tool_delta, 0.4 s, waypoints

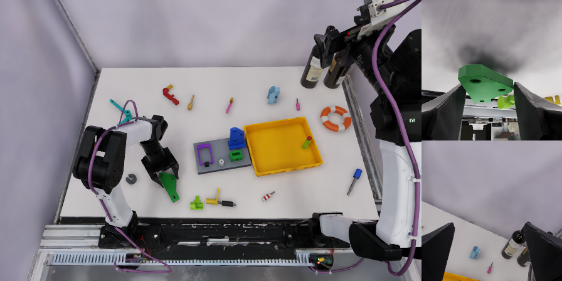R 259 404 496, -33 -8 94, 92 -26 30, 84. L -179 948 371, 14 96 -24, 85 0 53, 52. Camera 970, -2 87 49, 100 3 0

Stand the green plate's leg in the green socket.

R500500500 L470515344505516506459
